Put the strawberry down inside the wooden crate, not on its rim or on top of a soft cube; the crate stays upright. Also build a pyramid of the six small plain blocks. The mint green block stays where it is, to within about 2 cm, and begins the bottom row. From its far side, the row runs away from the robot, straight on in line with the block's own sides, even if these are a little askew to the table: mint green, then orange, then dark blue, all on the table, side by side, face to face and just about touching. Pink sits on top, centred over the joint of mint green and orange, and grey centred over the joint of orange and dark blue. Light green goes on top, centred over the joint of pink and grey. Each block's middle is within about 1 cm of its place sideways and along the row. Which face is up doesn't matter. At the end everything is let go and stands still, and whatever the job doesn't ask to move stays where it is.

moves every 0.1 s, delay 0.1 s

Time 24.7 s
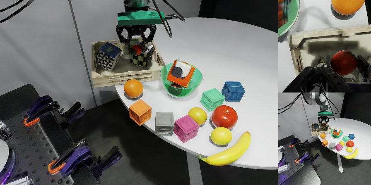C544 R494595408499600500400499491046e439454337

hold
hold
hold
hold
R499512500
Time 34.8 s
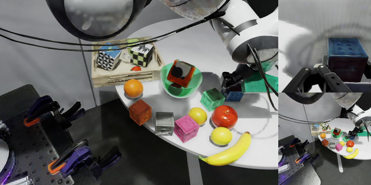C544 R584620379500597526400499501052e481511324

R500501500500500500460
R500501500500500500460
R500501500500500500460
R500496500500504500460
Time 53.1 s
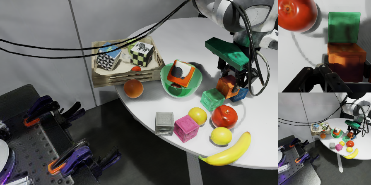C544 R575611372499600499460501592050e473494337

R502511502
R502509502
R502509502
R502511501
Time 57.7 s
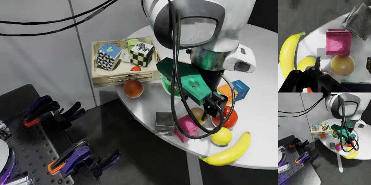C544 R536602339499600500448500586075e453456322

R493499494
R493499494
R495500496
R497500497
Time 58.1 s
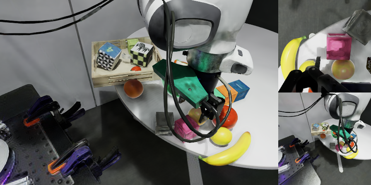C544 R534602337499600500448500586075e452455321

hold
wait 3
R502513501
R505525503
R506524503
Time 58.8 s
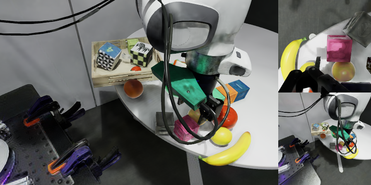C544 R534606337499600500448500585075e454457322

R505519502
R502514501
R501518501
R502518501
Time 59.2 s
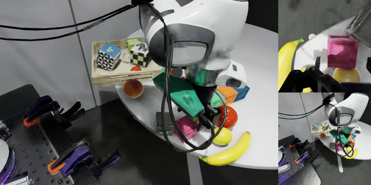C544 R535614337499600499448500585075e459461323

R502507502
R501505501
R500507500
R500510500
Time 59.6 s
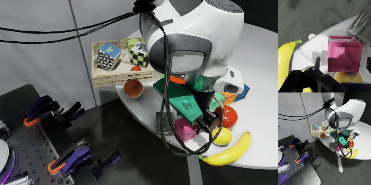C544 R535616337499600500448500585075e461464324

R502509501
R502508501
R501507501
R501505500500501500460
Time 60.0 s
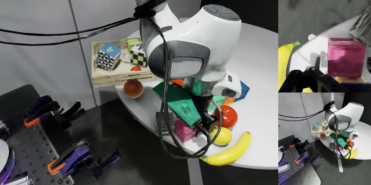C544 R535620337499600500448500585075e462466324

R501503501500501500460
R501501501500500500460
R500502501500500500460
R500502501500500500460
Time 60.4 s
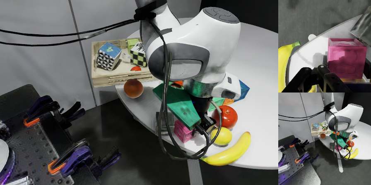C544 R535620337499600500448500586052e463466325

R500502501500500500460
R500502500500500500460
R500502500500500500460
hold
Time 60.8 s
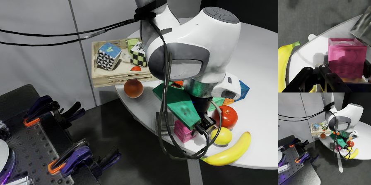C544 R535620337499600500448500586051e462466324

hold
R500489501
R500476501
R500458501
R501451501500501500490
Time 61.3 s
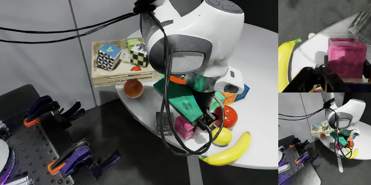C544 R536611338500600500448500586050e459462323

R509458509500502500490
R515468516499503501490
R521482522499503501490
R524488522499503500490
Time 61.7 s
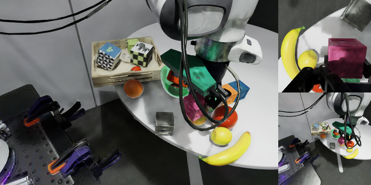C544 R542595344500600500451500587050e453456323

R525496520
R525498521499502501490
R525499523499503501490
R525500524500503501490
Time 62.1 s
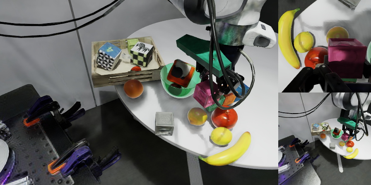C544 R552594353500600500454500589050e457462326

R525502524
R525502524500502500490
R524503523500503500490
R520503520
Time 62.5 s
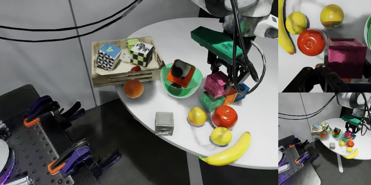C544 R563594363500600500457500590050e463470330

R515503514500502501490
R512503511
R510504510
R509505510
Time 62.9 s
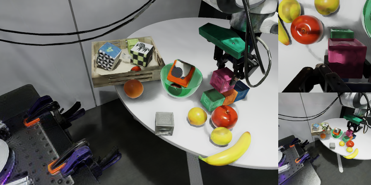C544 R567595367500600500458500591050e466475332

R507504508500501500490
R505502505
R503503504
R503505504
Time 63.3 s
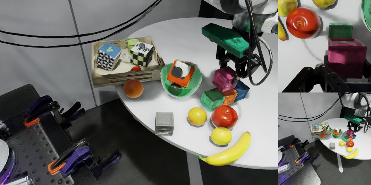C544 R569596369500600500459500591050e467479333

R504506504
R504506505
R502504503
R500502502
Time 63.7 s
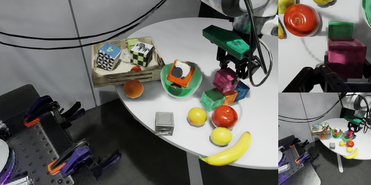C544 R571599371500600500459500591050e468481334

hold
hold
R500506501
R499511501
R500513501500501501490
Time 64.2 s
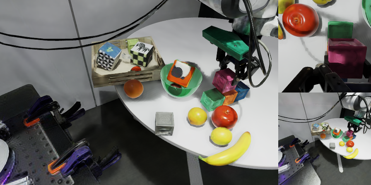C544 R570601370500600500459500591050e469483334

R501509502
R501506502
R500506501
R500508501
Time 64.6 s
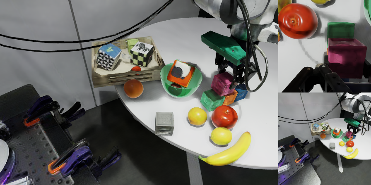C544 R570604371499600500460500592050e470484335

R501507501
R501505501
R501503501
R501502501500500500521
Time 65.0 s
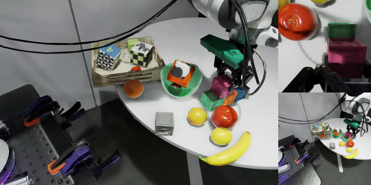C544 R570606371499600500460500592050e470486335

R501502501500500500521
R501501501500500500521
R501501501500500500515
R500501501500500500506
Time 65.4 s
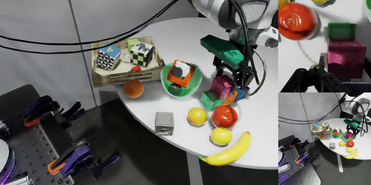C544 R570606371499600500460500592072e470486335

hold
hold
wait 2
R500487500
R500474500
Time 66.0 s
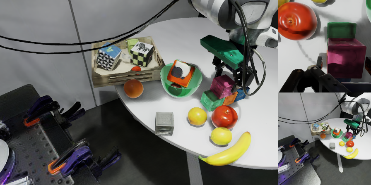C544 R571605371499600500460500592071e469484334

R494460496500502499504
R487459492500503499500
R477474487500504498500
R472486484500506497500
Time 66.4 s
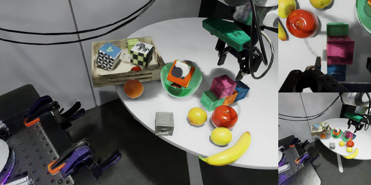C544 R567589369500600501464499593075e464473332

R469496481500506497500
R469496482500506497500
R470496482500506497500
R469498482500506497500
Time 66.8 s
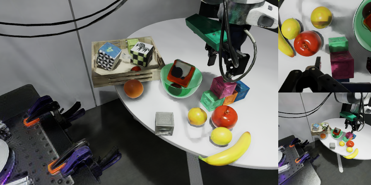C544 R555588362504600501473500596075e455461329

R468500482500506497500
R469499481500506497500
R469499481500507497500
R469499482500507497500
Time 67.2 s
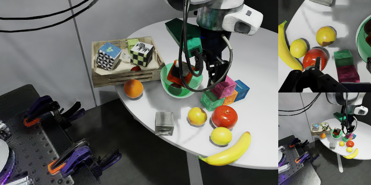C544 R540588354508600501484501599075e446452325

R469500483500506497500
R469501483500506497500
R470503482500506497500
R470506482500506497500
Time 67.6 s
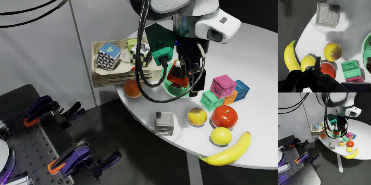C544 R530589348512599500493501600075e440448322

R473511485500506497500
R478513488500505497500
R485511492500503498500
R491510494500502498500
